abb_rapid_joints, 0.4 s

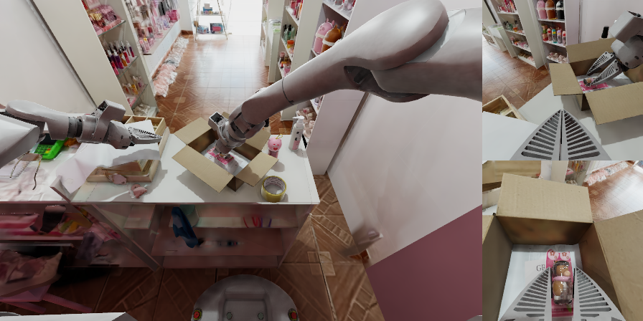R joints 48 0 -137 -74 121 -16 -17, 662 118 43, 50 31 -81, 72 -66 19, 39. L joints 41 62 3 -87 -27 25 -59, 617 342 138, 54 -56 -63, -76 -65 -7, 0. Base. Head 0 47. Camera 61 27 624, 68 0 -74, 1 -100 0
T_ROB_R: MoveAbsJ [48.2,-0.1,-136.6,-73.6,120.8,-15.5,-17.2], vmax, fine, tool0;
T_ROB_R: g_MoveTo 39.5;
T_ROB_L: MoveAbsJ [41.3,61.5,2.7,-86.9,-26.5,24.8,-58.9], vmax, fine, tool0;
T_ROB_L: g_MoveTo 0.0;
Set_base [0.0,0.0,0.0];
Set_head [0.0,47.5];

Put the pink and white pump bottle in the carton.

T_ROB_R: MoveAbsJ [48.5,-0.5,-136.8,-74.2,120.7,-15.4,-17.2], vmax, fine, tool0;
T_ROB_R: g_MoveTo 41.0;
